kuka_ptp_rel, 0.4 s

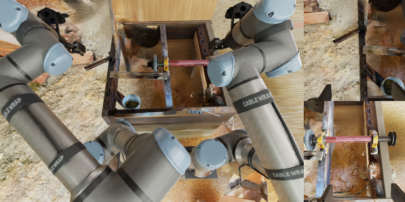R joints -71 -54 -112 -78 81 16, 378 -310 413, 46 -2 -89, -1 -100 2, 87. L joints -44 -54 -111 -85 71 41, 377 319 413, 46 1 -89, 2 -100 0, 88. Camera -134 -18 924, 48 1 -88, -1 -100 -2

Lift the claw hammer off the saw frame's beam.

L: PTP_REL {A1 -3.37, A2 -8.42, A3 3.93, A4 1.78, A5 2.19, A6 3.75}
